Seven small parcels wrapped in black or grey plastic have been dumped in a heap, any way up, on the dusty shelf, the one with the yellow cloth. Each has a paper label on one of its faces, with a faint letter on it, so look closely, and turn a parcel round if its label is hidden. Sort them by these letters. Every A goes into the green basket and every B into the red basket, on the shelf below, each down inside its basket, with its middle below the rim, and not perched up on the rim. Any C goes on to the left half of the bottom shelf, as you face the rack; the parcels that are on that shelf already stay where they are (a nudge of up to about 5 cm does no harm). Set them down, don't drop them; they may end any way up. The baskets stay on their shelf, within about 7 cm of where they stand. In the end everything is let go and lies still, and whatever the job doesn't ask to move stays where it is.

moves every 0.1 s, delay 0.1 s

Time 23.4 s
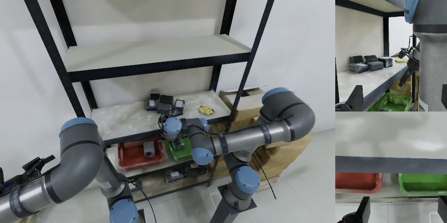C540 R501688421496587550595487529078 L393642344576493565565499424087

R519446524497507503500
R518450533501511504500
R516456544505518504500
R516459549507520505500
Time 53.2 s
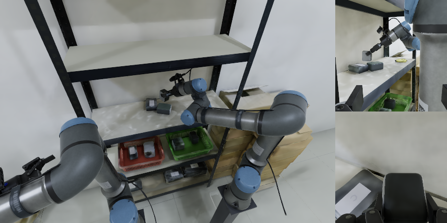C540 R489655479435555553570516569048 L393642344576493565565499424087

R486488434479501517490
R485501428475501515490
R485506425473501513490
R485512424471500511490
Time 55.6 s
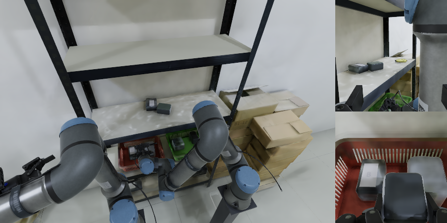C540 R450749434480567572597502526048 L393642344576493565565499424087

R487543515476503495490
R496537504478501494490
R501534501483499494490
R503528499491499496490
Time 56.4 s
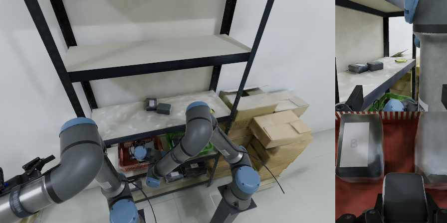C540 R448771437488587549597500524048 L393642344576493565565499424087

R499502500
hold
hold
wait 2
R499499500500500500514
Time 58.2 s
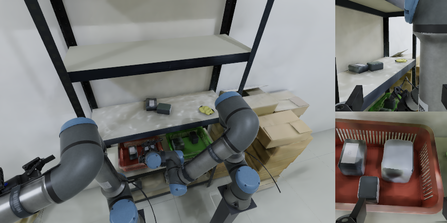C540 R471729419484576563596496529087 L393642344576493565565499424087

R533434491479499507500
R532434494476499508500
R531433496475499509500
R529434498477498510500
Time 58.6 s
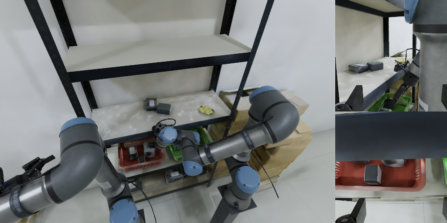C540 R483704417475589538595514529087 L393642344576493565565499424087

R528435500478497511500
R527438504481495511500
R527440508484494511500
R525448518493487510500
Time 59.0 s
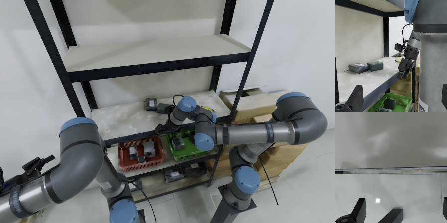C540 R493681418462591513590534528087 L393642344576493565565499424087

R524454526499481510500
R521468536508475509500
R519476541513473509500
R516486545519471508500
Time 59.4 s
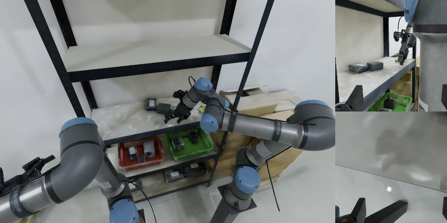C540 R502667430448586505574541553087 L393642344576493565565499424087

R515489547521471508500
R514492548524471507500
R514493549525471507500
R513493547526473506500
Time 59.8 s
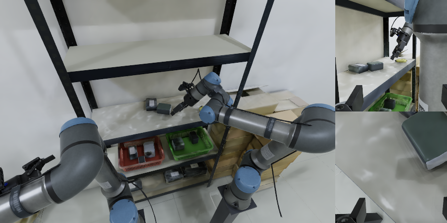C540 R507664447438578508543526586087 L393642344576493565565499424087

R512494545525475506500
R509495535521481504500
R507497527516486503500
R503498513508493501500
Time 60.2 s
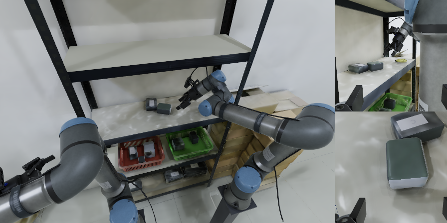C540 R510662461431571511518502598087 L393642344576493565565499424087

R501500506503497501500
hold
hold
hold
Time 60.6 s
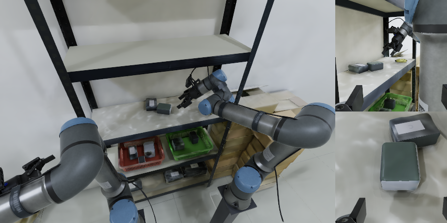C540 R511661462430570511515499599087 L393642344576493565565499424087

hold
hold
hold
hold
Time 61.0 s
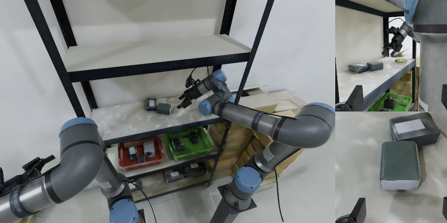C540 R511661462430570511515500599087 L393642344576493565565499424087

hold
R492507501
R485515503
R478522504500501500500
R477524505
R478523504
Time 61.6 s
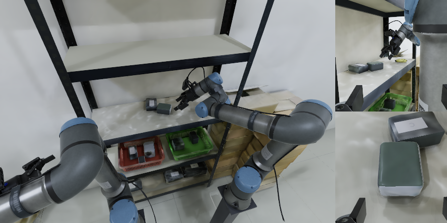C540 R504668463430570512516500599087 L393642344576493565565499424087

R481520504
R485515502
R487513502
R490510501
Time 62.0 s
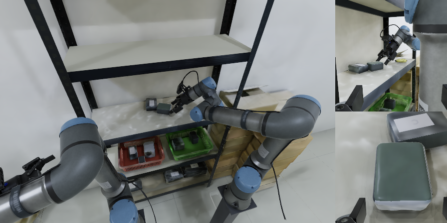C540 R498674464430570512516500599087 L393642344576493565565499424087

R492508502
R495504501500501499460
R498501501500501499460
R499499500500500500460
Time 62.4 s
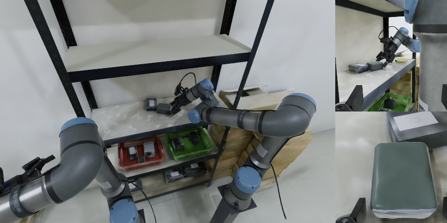C540 R496677465430571512517500599070 L393642344576493565565499424087

R500497500500500501460
R500498500500500500460
R500499500500500500460
R500499500501499500460
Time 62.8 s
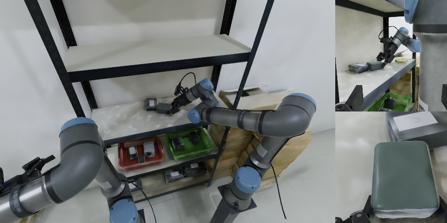C540 R496677465430571512517500599068 L393642344576493565565499424087

R499498500
hold
hold
hold
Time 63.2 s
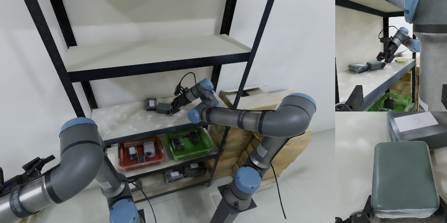C540 R496676465430570512516500599068 L393642344576493565565499424087

R505492497
R509485494
R506475480506496495490
R498471469513492490490
R484472459522485485490
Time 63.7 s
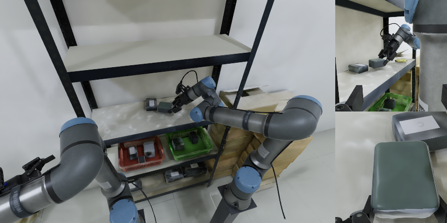C540 R497669459434573514512492599068 L393642344576493565565499424087

R475478459525481484490
R467483460526478483490
R466484463525478482490
R465484464524477481490
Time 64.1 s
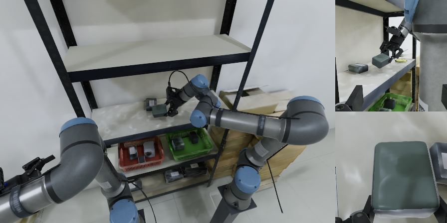C540 R487662444445580523482461590068 L393642344576493565565499424087

R465483465523477481490
R464484465523476480490
R463485465523476480490
R463484465522476480490
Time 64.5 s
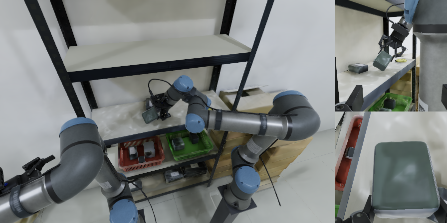C540 R474656431457584534446446565068 L393642344576493565565499424087

R463484466521476480490
R463483466522476479490
R462484466522476479490
R464484466521477480490
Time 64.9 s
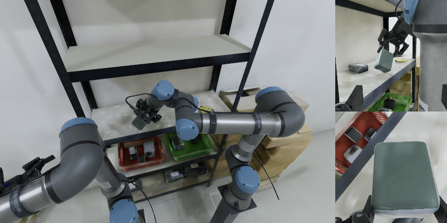C540 R461650418467582546418451528068 L393642344576493565565499424087

R465485467520478481490
R472488474516483485490
R478491480512488488490
R490496491506494494490
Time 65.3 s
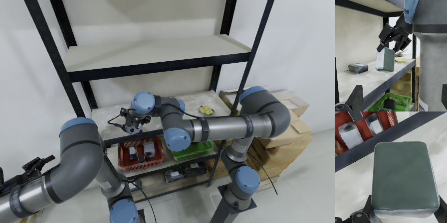C540 R451645408471578556406466499068 L393642344576493565565499424087

R496498496503497497490
R500501500
hold
hold
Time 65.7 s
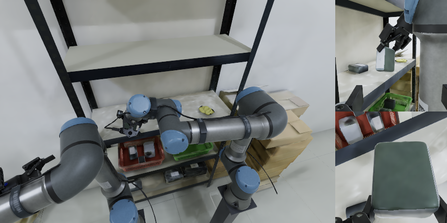C540 R449645407472577558405468495068 L393642344576493565565499424087

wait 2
R508511501499498498490
R516522503499497497490
R529540504498494494490
R536549504498492493490
R542557505497490492490
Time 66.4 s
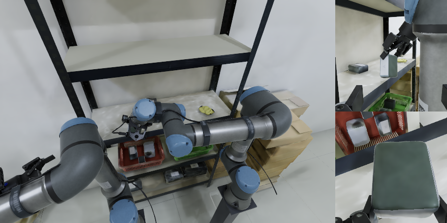C540 R458657408473580554404475489068 L393642344576493565565499424087

R543559505497490492490
R544560506498490493490
R544560506498490493490
R543559509499491495490
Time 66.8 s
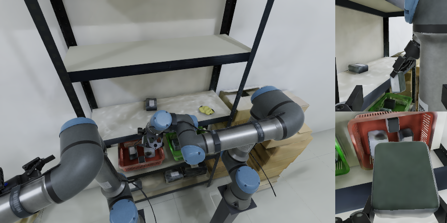C540 R474679410474583549404483477068 L393642344576493565565499424087

R543558511499491495490
R542557518502492496490
R542556524503493495490
R541554530505495496490
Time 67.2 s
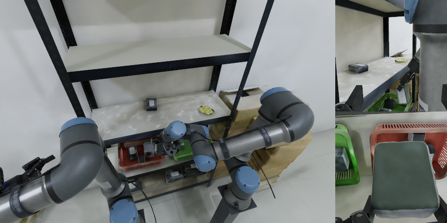C540 R489701416474584547406490467068 L393642344576493565565499424087

R541552533506496496490
R541549537507497497490
R542548538507498496490
R543545541506500496490
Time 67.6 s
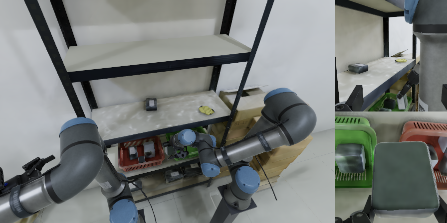C540 R504719429476581553407497463068 L393642344576493565565499424087

R544544543506501496490
R545541545505503496490
R546539546504504496490
R546537546502504496490
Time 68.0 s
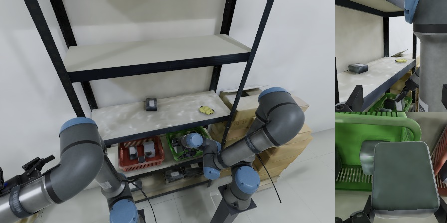C540 R520734446481579559406504465068 L393642344576493565565499424087

R547537545501504497490
R549538542500502497490
R550539540499501498490
R550538536499501502490
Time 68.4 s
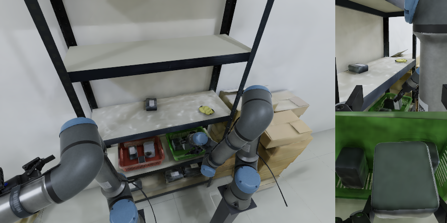C540 R537748462486579560405507468068 L393642344576493565565499424087

R549536533500501506490
R541528524503501507490
R533521517506501506490
R520513510507501504490
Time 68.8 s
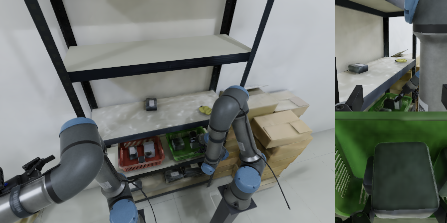C540 R552759473481575563405501470068 L393642344576493565565499424087

R515511508507501503490
R507512504504500501490
R503515502
R500515500
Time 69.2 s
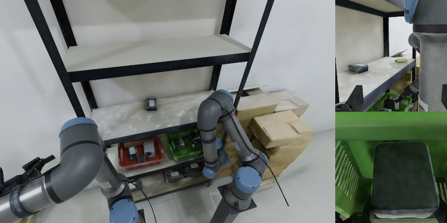C540 R556763475479571567404500470068 L393642344576493565565499424087

R500513500
R500507500
R500502500
hold
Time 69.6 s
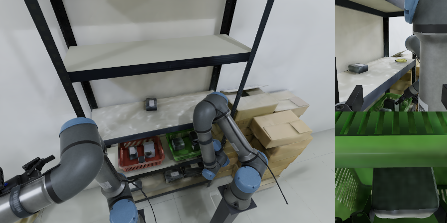C540 R555766475479571568404500470068 L393642344576493565565499424087

hold
R501500499500500500520
R501500499500500500520
R502492494500500500520
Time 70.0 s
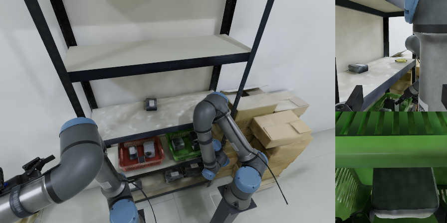C540 R556766475479571568404500470072 L393642344576493565565499424087

R502484490500500500515
R499479495499503500500
R494479502498506501500
R486479504495514505500
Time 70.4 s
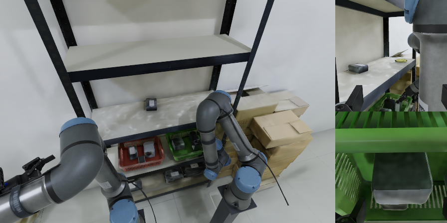C540 R556761473482572567404500474087 L393642344576493565565499424087

R480478499492520509500
R476479489491528514500
R477480481491531516500
R478481473492533519500
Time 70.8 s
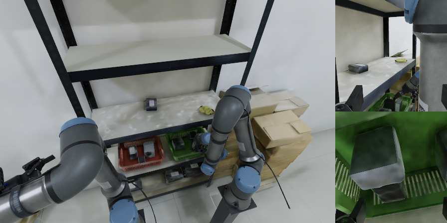C540 R548754469492577563401485506087 L393642344576493565565499424087

R480480470492532520500
R481480467493532521500
R482481466494532521500
R482480465495532522500
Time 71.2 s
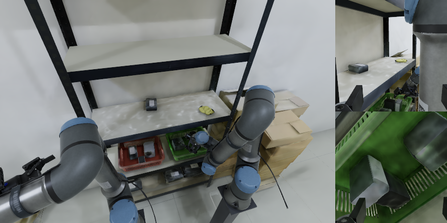C540 R542747457496582557419464547087 L393642344576493565565499424087

R482479464495531522500
R483478464495531523500
R482479464495530524500
R482478465495530524500
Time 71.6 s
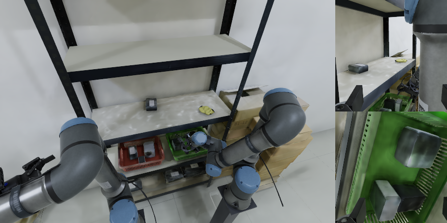C540 R536739444494584553457450575087 L393642344576493565565499424087

R482477465494530524500
R482476467493531523500
R481475469493531523500
R480471472492531522500
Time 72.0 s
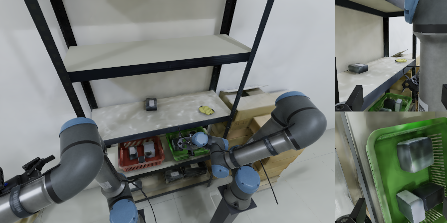C540 R530731432489586549505451587087 L393642344576493565565499424087

R479467475491531521500
R477461478490532520500
R476457481490532519500
R474449484490533518500
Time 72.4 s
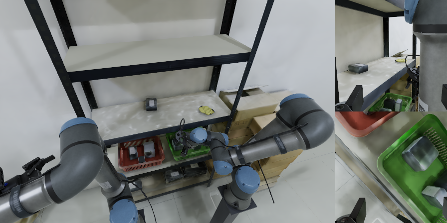C540 R522717423486589543551469580087 L393642344576493565565499424087

R472444487490533517500
R469438492491533516500
R468435495491532514500
R466434504494530512500
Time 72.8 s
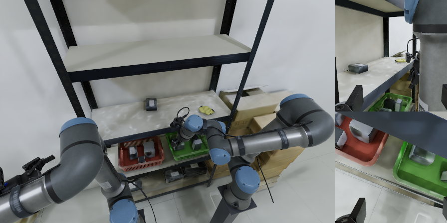C540 R511695419485591539584491554087 L393642344576493565565499424087

R465436510496528511500
R462446526502522509500
R460452537506517507500
R459465551510512503500
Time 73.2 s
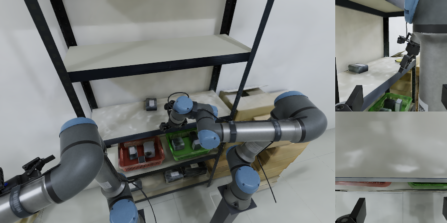C540 R497674427486589543596502526087 L393642344576493565565499424087

R459472555512511502500
R459480560513509501500
R459481561514508501500
R461483560513507500500
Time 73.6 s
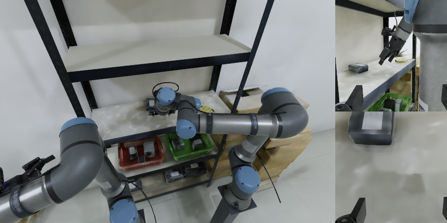C540 R482665448490581558599501515087 L393642344576493565565499424087

R463484558513506500500
R471488545510505501500
R478491535508504501500
R489495517504502501500
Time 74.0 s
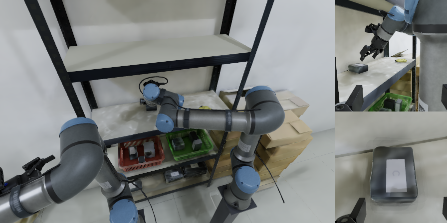C540 R471661465494572569600500508087 L393642344576493565565499424087

R495498508
hold
hold
hold
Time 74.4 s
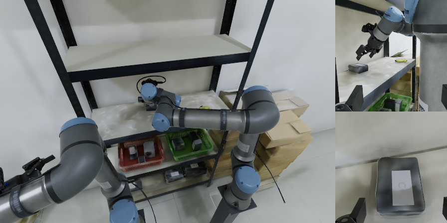C540 R469660467494571570600501508087 L393642344576493565565499424087

hold
R499507508
R498515515
R497524523500499500500
R497526524
R498524522
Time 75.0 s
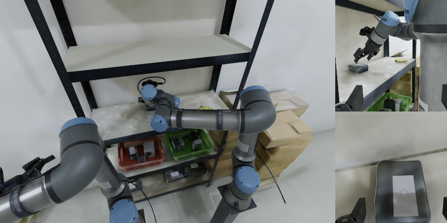C540 R468667474493571570600501508087 L393642344576493565565499424087

R498521518
R498517514
R499514513
R499511510
